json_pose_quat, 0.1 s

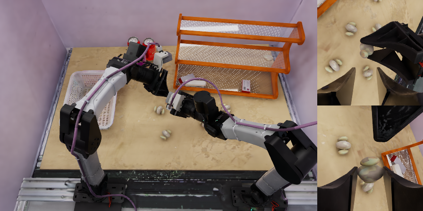R 347 4 139, 61 70 -37, 75 -38 54, 42. L 356 52 200, 14 -77 -62, -76 -48 43, 36. Camera -158 29 963, 51 5 -86, 3 -100 -4
{"right": {"position": [0.347, 0.004, 0.139], "rotation": [0.064, -0.614, -0.555, -0.558], "gripper": 0.042}, "left": {"position": [0.356, 0.052, 0.200], "rotation": [0.362, 0.828, -0.356, 0.239], "gripper": 0.036}}

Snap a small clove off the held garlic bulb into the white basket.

{"right": {"position": [0.347, 0.016, 0.164], "rotation": [0.079, -0.594, -0.541, -0.590], "gripper": 0.000}, "left": {"position": [0.357, 0.032, 0.180], "rotation": [0.382, 0.821, -0.356, 0.229]}}
